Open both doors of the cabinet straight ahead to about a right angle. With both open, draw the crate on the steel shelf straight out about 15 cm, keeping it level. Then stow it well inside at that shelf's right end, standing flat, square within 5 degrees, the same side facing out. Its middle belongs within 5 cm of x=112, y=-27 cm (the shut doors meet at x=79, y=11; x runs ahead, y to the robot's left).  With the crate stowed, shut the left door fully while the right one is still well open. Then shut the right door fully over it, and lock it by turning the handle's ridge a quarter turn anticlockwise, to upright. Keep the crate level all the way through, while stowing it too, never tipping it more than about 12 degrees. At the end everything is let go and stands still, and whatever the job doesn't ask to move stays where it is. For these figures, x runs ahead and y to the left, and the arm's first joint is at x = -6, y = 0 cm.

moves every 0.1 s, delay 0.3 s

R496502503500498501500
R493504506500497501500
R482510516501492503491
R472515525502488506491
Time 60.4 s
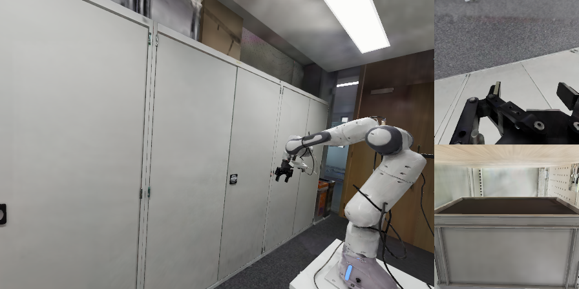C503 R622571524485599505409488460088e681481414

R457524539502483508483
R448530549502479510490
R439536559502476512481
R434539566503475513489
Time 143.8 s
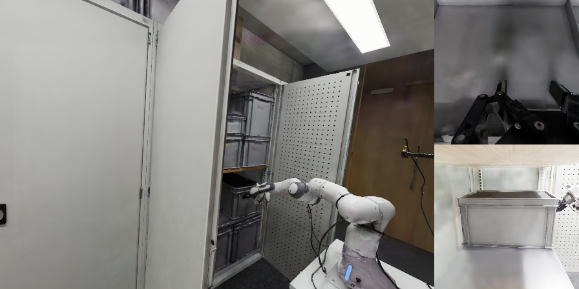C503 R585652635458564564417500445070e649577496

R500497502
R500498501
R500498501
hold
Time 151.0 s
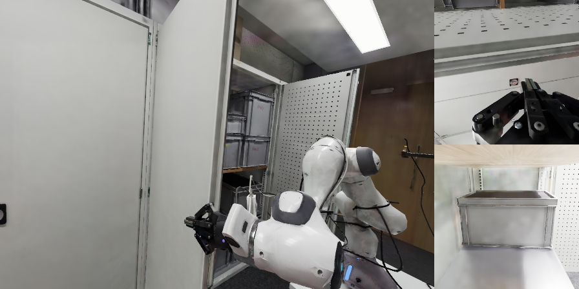C503 R481555358422520559509597480000e618508397

R504514502501497497500
R504514503501498497500
R505511504501499497500
R505505503
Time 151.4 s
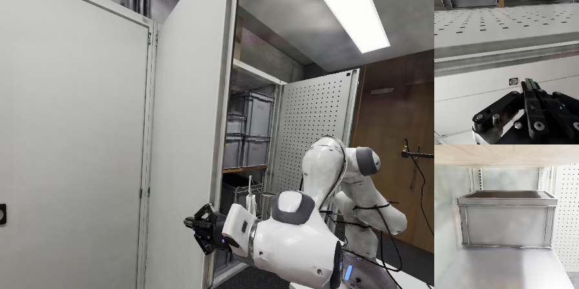C503 R481555358421520558510597479000e618508397

R505501502
R504498500
R503498500
hold
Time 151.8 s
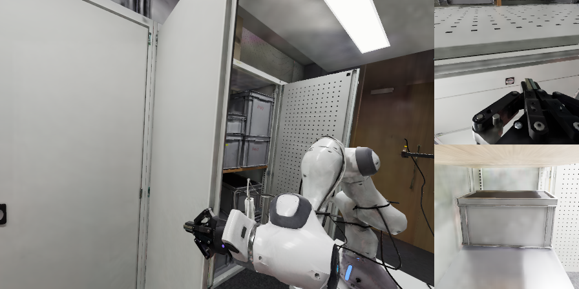C503 R481559359421522557513597481000e618508398

hold
hold
R499501500
hold
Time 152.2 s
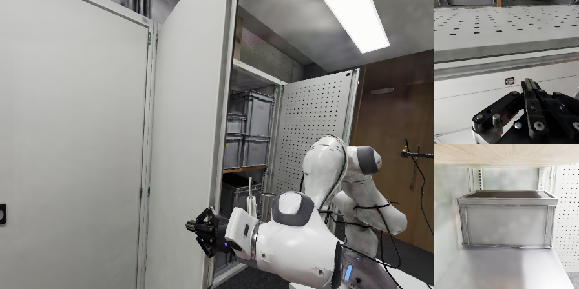C503 R482558359421522557513597480000e619507398

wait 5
R501501501
R504501502
R506501504
R509501506
R511499508
R512498510499501500500
R513497512
R513497513
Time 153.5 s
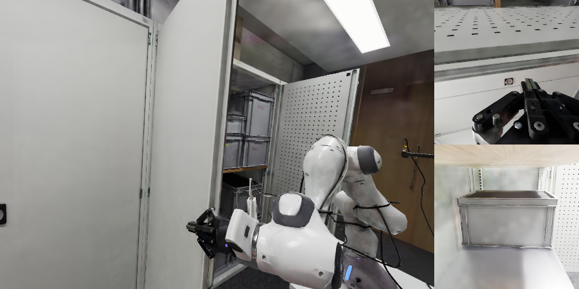C503 R483559359421522557514597481000e619507398

R513497513499501501500
R513497512
R514498512500501501500
R515498513
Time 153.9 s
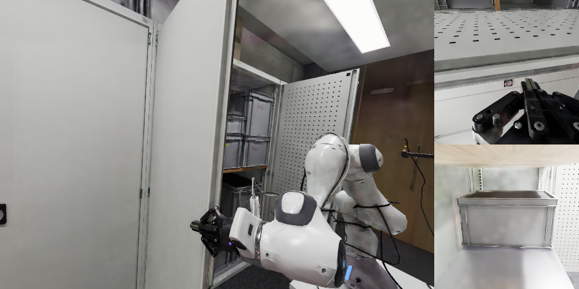C503 R485559361422523558514597480000e621505399

R518498516499502500500
R521497520
R530496528499504500500
R537496535499504500500
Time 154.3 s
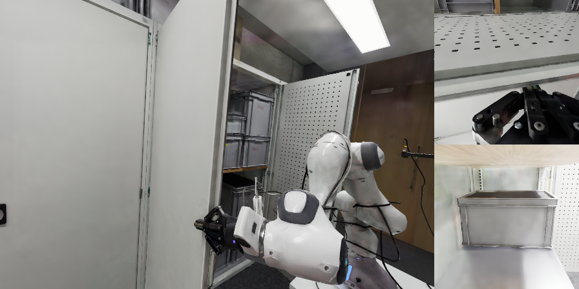C503 R488559363422523558514597480000e623502400

R547496547499505500500
R555496556499506500500
R563496569498508500500
R569495578496510500500
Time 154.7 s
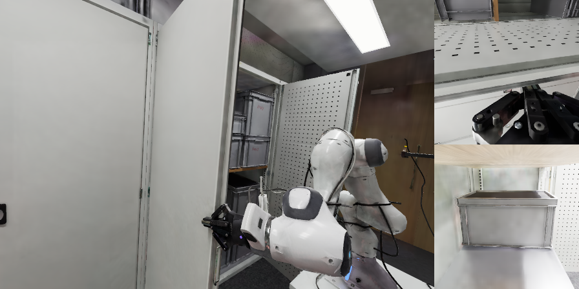C503 R494559368424525561514597478000e628498402

R571495585493513501500
R571494588491514502500
R567494592489515503500
R563494594488516505500
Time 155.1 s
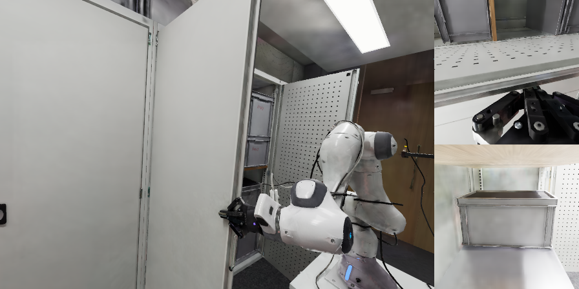C503 R509560384430528566514595474000e641489406

R557494594486515506500
R553495592485514507500
R547495592482514510500
R543495591480515512500
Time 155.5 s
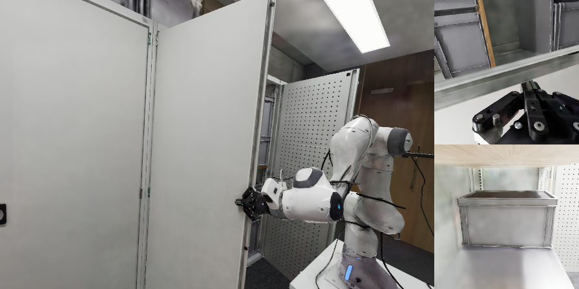C503 R526560410441536572507592460000e660483411

R537496592478517514500
R532497593476519516500
R525498593477519517500
R519498592478518517500
